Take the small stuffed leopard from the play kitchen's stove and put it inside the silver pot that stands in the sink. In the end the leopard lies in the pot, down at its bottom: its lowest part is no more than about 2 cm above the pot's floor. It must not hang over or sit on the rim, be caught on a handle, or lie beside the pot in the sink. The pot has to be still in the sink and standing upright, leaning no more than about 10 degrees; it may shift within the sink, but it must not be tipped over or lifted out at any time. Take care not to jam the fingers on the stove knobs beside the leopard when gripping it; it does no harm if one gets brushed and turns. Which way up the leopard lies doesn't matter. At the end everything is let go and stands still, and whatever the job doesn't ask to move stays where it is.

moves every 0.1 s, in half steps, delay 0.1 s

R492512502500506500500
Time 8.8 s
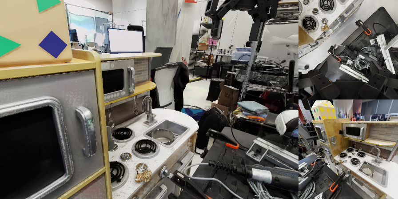C520 R548497340501600498599500514085

R484524504500510500500
R462560508500528500500
R446584511500540500500
R428616515500558500500
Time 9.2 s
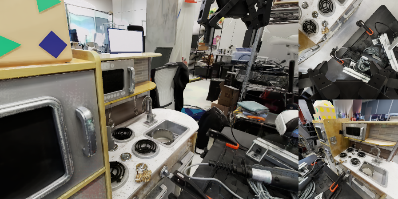C520 R543503342500600499600500503085

R420626517500564500500
R416636517500572498500
R416634515500572498500
R420636515500570498500
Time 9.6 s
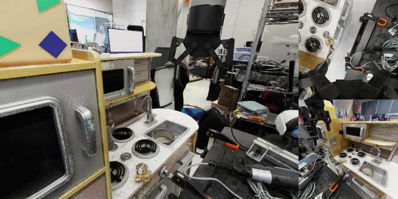C520 R529525346500600499593500463085

R422638515500568500500
R424640515500560500500
R426640513498556500500
R430642513498544498500
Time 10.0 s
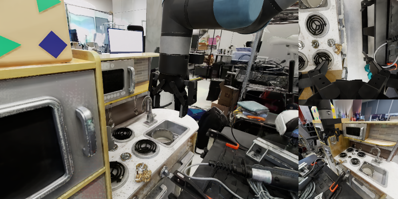C520 R514549349499600500570501428085

R434644513498538498500
R440644511500522498500
R446642511500512500500
R458624506
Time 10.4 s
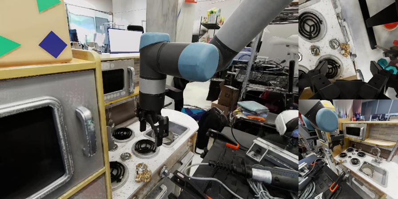C520 R502575352500600500553500415085

R470606504
R484572500
R490548500
R496522498
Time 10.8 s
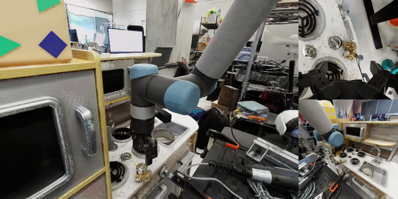C520 R496593353500600500553500415085

R500510498
R502502496
R502502496
R502502496
R502502496
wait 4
R500510498500506500493
R502520496500510500493
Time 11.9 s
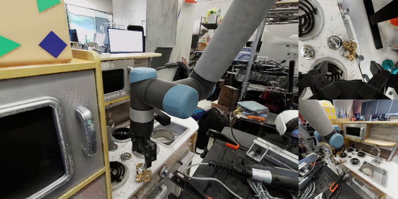C520 R496594353500600500552500415084

R502544494500518500484
R502562494500524500490
R500568496500518498492
R500560498500508500500
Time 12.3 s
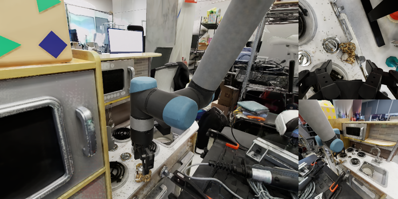C520 R497602352500600500542500409068

R498540500
R500528502
R500512502
R500506502
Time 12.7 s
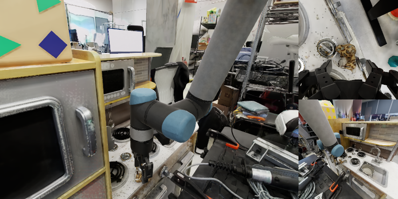C520 R497610352500600500541500409068

hold
hold
hold
R500500502500500500460
R500502502500500500460
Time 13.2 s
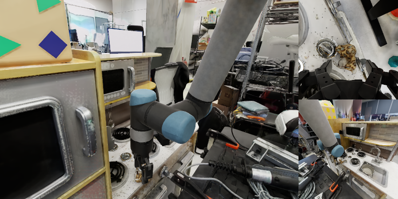C520 R496610352500600500541500409066

R500500502500500500460
R500500502500500500468
R500500502500500500482
R500500502500500500494
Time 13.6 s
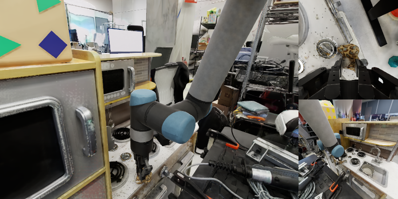C520 R496610352500600500541500409022

hold
hold
R498500500
R498502502
R496502502
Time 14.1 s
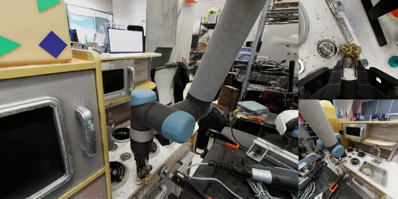C520 R496610352500600500541500409019

R496502502
R496502502
R496504500
R496504500
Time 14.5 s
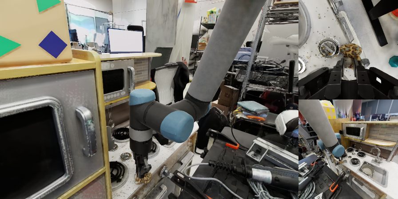C520 R496610353499600500541500409019

R496502500
R496502500
R496502500
R494502500
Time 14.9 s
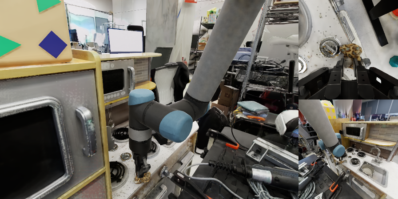C520 R495611354499600500541500409019

R494502500
R496504500
R498504498
R498502498
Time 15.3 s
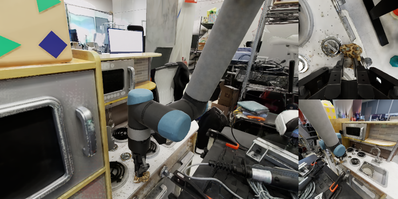C520 R494611354499600500541500409019

R500500500
hold
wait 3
R500494498
R500486498
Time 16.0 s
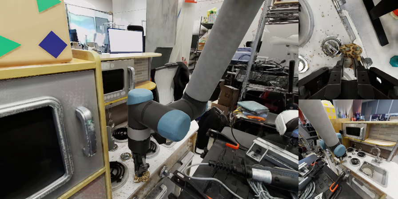C520 R494611354500600500541500409019

R500480500
R500478500
R500480498
R500482498
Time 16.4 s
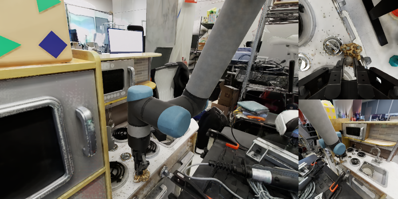C520 R494607354500600500541500409019

R500488498500500500540
R500490500500500500540
R500494500500500500540
R500494500500500502535
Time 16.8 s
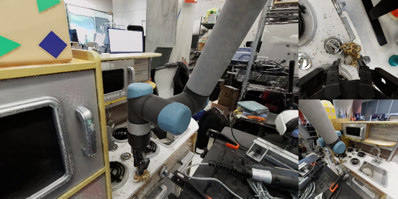C520 R494606354500600500541500409044

R500496500502500502524
R500496500502500500513
hold
hold
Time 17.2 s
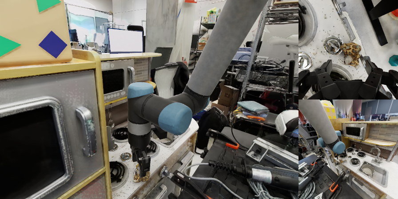C520 R494606354500600500541500409068

hold
hold
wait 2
R498512494500496500490
R498524488498492500490
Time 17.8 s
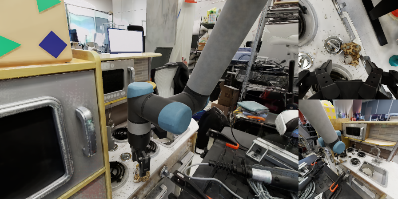C520 R494605354500600501541501409067

R500536486498494500492
R500538490
R500536496
R500532498
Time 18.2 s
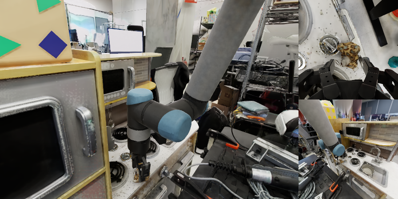C520 R494611353500600500543500410058

R500518498
R500510500
hold
hold
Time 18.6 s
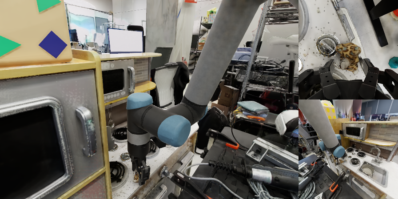C520 R494614352500600500544500410058

hold
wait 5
R500500500500500500461
R500500500500500500461
R500500500500500500464
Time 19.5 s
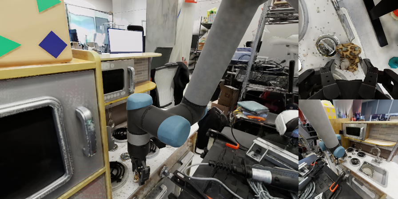C520 R494614352500600500544500410041

R500500500500500500478
R500500500500500500492
R500500500500500500493
R500500500500500500493
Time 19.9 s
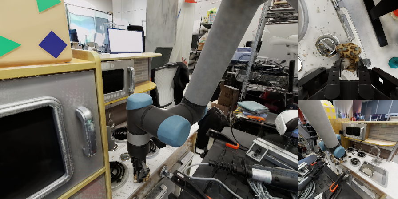C520 R494614352500600500544500410026

R500500500500500500493
R500488500500500500487
R500474500
R500446502
R502428504
R510426522
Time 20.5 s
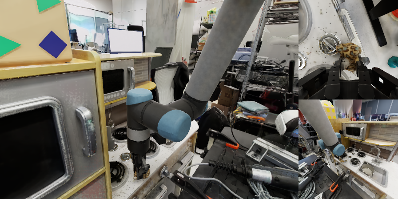C520 R494606353500600500544500410026

R518436540
R531456572
R537468592
R545486618
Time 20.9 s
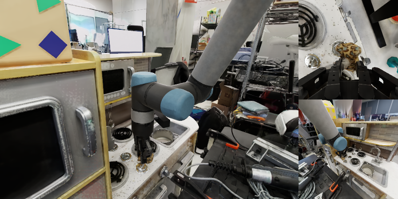C520 R499598364500600499544500410026

R549494630
R553500637
R555500637
R555500637
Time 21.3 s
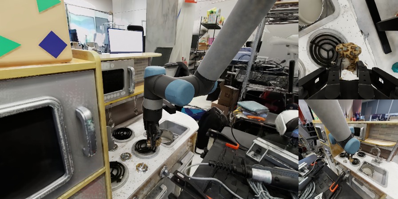C520 R507597385500600500544500410026

R555502637
R553504631
R551508627
R543512606
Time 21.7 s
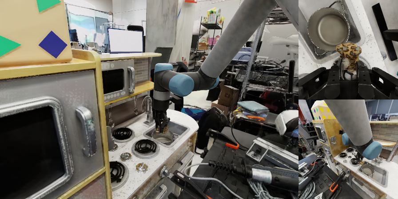C520 R516597410500600500544500410026

R535516590
R523518554
R514520532
R506514508
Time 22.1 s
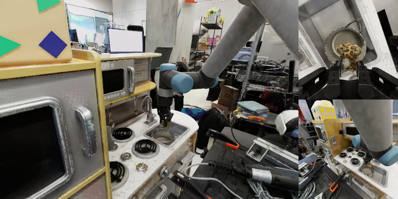C520 R522601425500600500544500410026

R502506504
hold
hold
R498510502
R498520504
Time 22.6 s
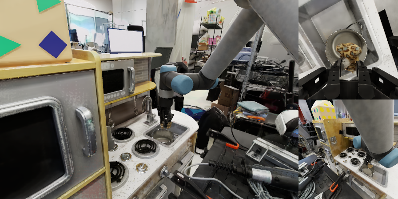C520 R523602425500600500544500410026

R496548508
R496568510
R496588510
R498590506
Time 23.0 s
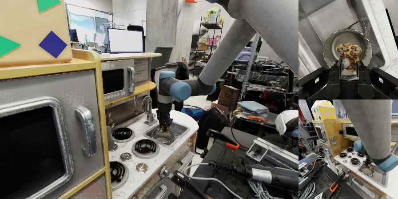C520 R522613427500600500544500410026

R500580502
R500566500
R500544500
R500532500
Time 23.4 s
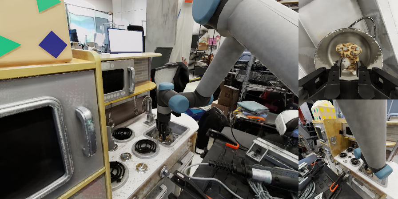C520 R522624427500600499544500410026

R500514500
R500506500
hold
hold
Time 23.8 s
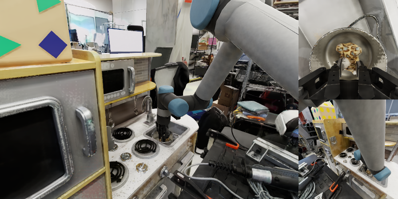C520 R522627427500600499544500410026

R500498502500500500526
R500498500500500500526
R500498500500500500526
R500498500500500500515
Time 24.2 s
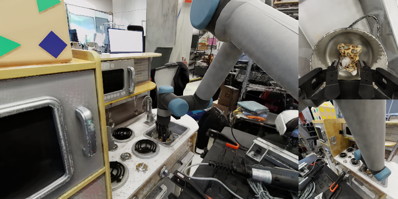C520 R522627427500600499544500410047

R498486502
R498474502
R500440500
R500414498
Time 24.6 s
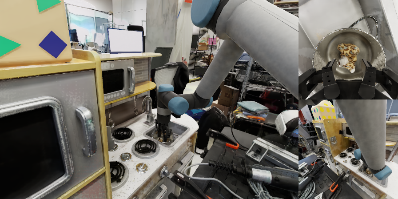C520 R522623427500600499544500410051

R500384498500500500530
R500372500500500500530
R500384498500500500532
R500402498500500500520
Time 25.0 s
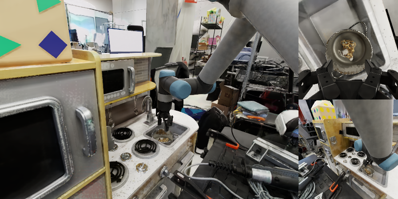C520 R522605427500600500544500410071

R500436498500500500509
R500456498
R500482498
R500492498
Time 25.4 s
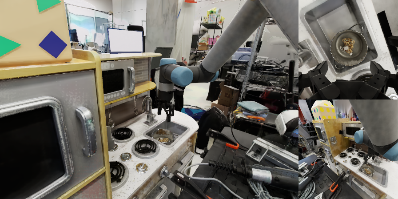C520 R522593427500600500544500410085

hold
hold
hold
hold
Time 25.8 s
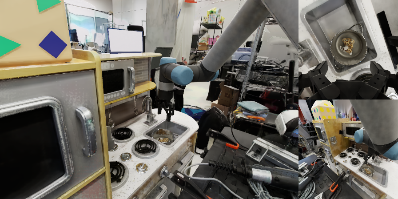C520 R522593427500600500544500410085

hold
hold
hold
hold
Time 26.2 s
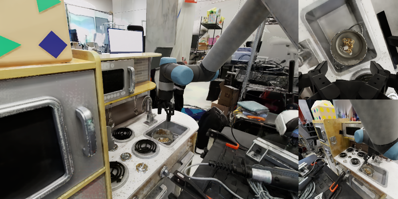C520 R522593427500600500544500410085

hold
hold
hold
hold
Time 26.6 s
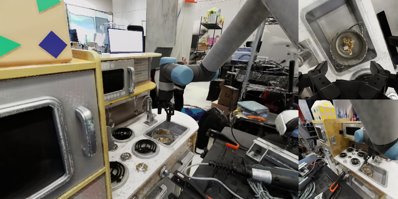C520 R522593427500600500544500410085

done
